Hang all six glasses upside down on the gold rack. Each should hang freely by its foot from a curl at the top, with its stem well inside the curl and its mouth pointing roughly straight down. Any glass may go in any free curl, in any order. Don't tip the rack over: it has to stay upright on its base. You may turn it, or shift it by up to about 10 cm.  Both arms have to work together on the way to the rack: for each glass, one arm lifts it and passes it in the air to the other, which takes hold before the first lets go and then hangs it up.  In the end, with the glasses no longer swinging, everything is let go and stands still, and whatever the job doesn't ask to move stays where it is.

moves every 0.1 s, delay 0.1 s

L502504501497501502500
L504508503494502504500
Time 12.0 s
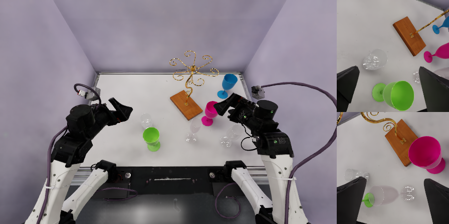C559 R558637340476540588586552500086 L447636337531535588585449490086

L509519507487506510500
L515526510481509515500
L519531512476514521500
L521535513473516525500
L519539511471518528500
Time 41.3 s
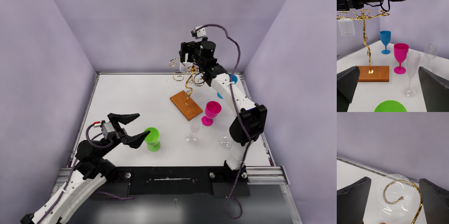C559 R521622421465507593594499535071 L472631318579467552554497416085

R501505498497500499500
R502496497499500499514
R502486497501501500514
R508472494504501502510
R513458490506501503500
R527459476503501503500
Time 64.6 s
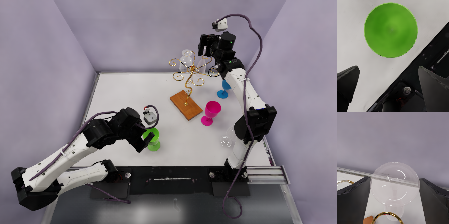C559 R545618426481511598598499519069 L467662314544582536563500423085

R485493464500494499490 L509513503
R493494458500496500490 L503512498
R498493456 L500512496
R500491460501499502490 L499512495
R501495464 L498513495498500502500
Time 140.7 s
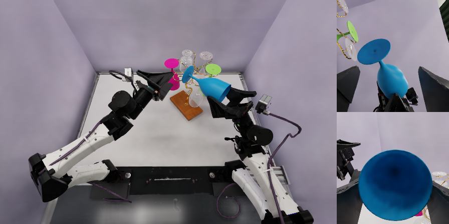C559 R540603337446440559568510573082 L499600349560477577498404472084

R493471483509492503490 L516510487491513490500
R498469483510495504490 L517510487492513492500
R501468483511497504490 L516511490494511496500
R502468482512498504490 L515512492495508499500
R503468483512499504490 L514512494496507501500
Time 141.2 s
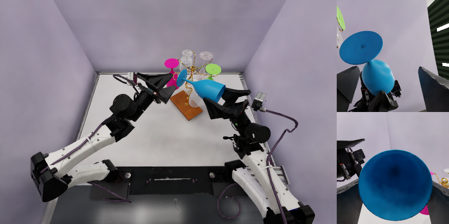C559 R536604336441442556563511577082 L501600346563473573483404480084

R503469484511499504490 L514514496497506503500
R503472485510499504490 L513515497497505503500
R502481489507499503490 L513515497497505504500
R501492495504500501490 L512514498497504504500
L508511498498503503500
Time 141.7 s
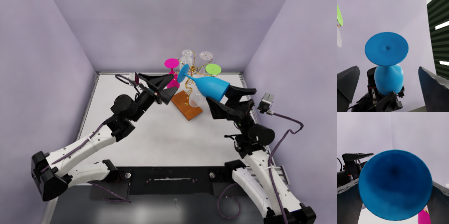C559 R537596332442435549561505579082 L502601345565474571481404482084

L504508499
R500502502 L502506500
R500503502 L501503501
R500502502 L500502501
R500502502 L500502501
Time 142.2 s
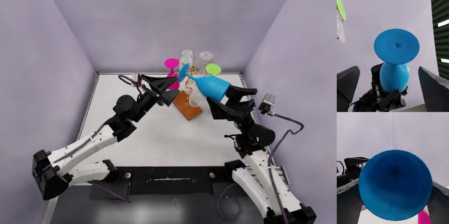C559 R537596332443434548561505579082 L504603345567476570482403483084

R500502502
R500502502
R500502502
R500502502
R500502501
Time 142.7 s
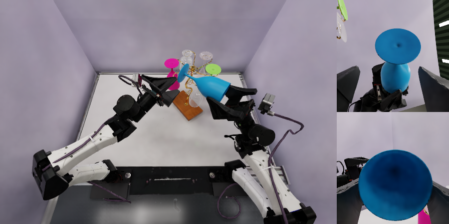C559 R537596332443434549561505579082 L504603345567477570483403484084

hold
hold
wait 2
L499494505501499501500
L499490510501498501500
L499489509
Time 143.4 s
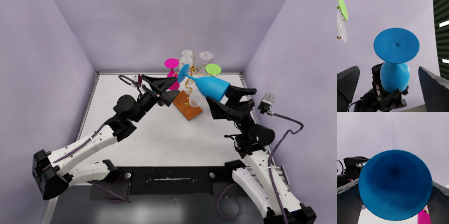C559 R537596332442435549561505579082 L504604345567477570484403484084

L498485506
L495483502503499499500
L495482502504499499500
L494482502504499498500
L495483501504499498500
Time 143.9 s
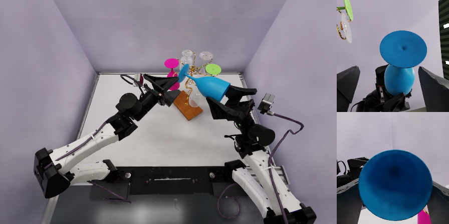C559 R537596332442435549561505579082 L505604346568480571485402486084

L500488504503500500500
L506491506
L513489509502501500500
L519491511501502499500
L519496514
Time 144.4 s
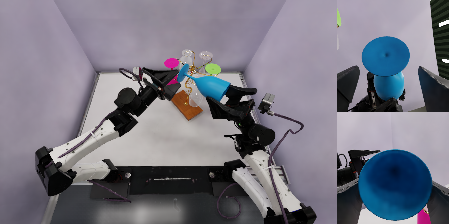C559 R537596332442435549561505579082 L506598349567476570484403482084

L518498515499501500500
L514498512
L510497510499500500500
L505498505
L502499502500500500500
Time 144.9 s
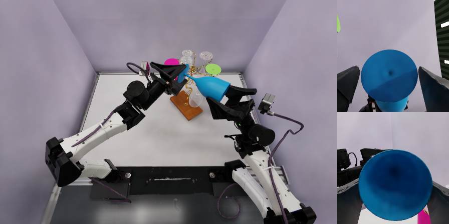C559 R537596332442435549561505579082 L512597354567477570485403483084

hold
L501502501
L501502501500500500477
L501502501500500500477
L501502501500500500483
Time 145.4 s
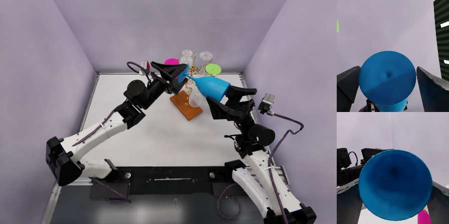C559 R537596332442434549561505579082 L513597354567477570484403483077

L500501501500500500487
L500501501500500500487
L500501501500500500487
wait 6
R500500501499500500514
R500500500499500500505
hold
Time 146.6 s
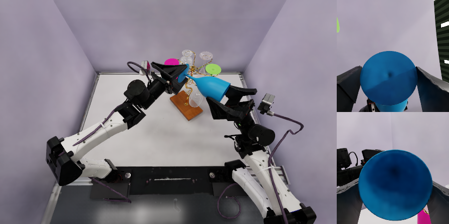C559 R537596332443434549562505579083 L513597355568477570485403483074

hold
hold
hold
R505506497
R511511493
R517520487
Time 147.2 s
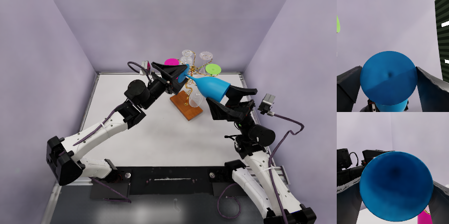C559 R538597331443434550562506578085 L513597355568477570485403483074

R520527482
R517531481500500497500
R513533480499501495500
R508530486498503493500 L494498503500496501490
R505530495495506492500 L489497507500493503490
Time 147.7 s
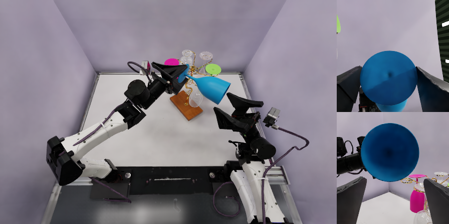C559 R546607327446435554567506574085 L513598355568477570485403482075

R504528509489509492500 L481499510504488511490
R506530520484511493500 L473499511507484520490
R511530529479514494500 L474501502514486530490
R515525532478517495500 L479501492519490538490
R519517529478519494500 L489507484522496543490
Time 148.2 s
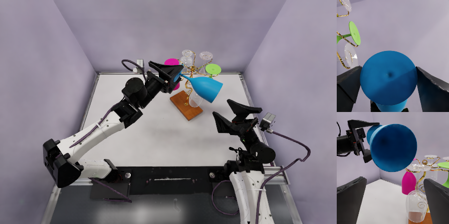C559 R549616329448447567575509565085 L508601358562485577506403476075

R521514525479520493500 L498515481524501546490
R524515523478522492500 L506524482525504548490
R525519522476522490500 L511528483525507549490
R527522520473522488500 L516526482527510548490
R530524520471522485500 L519524483529512547490
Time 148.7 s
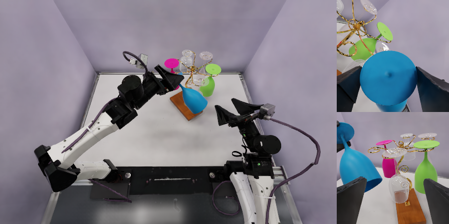C559 R555619336462469587588518544085 L506607355566497575551428452074

R529524516471520482500 L520525488529513544490
R527522513471518480500 L521527491529513543490
R522519509473514480500 L519521494527512536490
R519514507475511481500 L517513494525511530490
R515510504480508484500 L514505494520510521490
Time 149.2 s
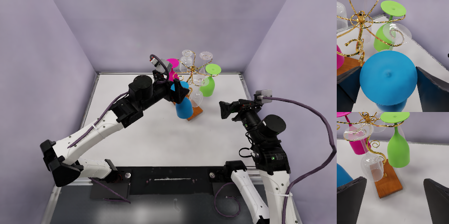C559 R563625341480507598597511520085 L512617353574510567567477429074

R511506503485505486500 L512499495515508515490
R507502501491503491500 L509496494510506509490
R505498500497501494500 L508494493506505505490
R503494500500500497500 L507495492504504503490
R501490501502500498500 L507495492503504502490
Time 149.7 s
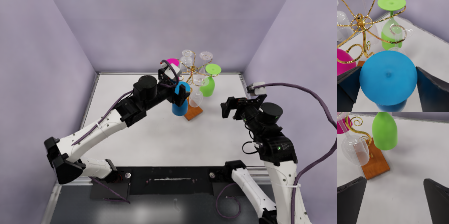C559 R566630342487527595599502513085 L513619354575512565565497424074

R500488502503499499500 L507495492502504501490
R500486502504499499500 L507495492501504501490
R499487503504499500500 L506495493501503500490
R498492503503499500500 L504496496
R498495503 L502500498
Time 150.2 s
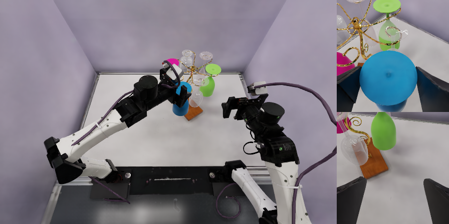C559 R566628341488527596599500513085 L515617352577511563563499422074

R498496503 L500501500
R499496502
R499496501
R499497500
R499498500
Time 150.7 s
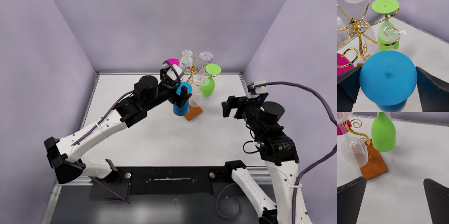C559 R566627342488526596599500513085 L515617352578511562563499422074

hold
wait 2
L501499508500499500490
L502498516501497499490
L501497515501497499490
L500497511501497499490
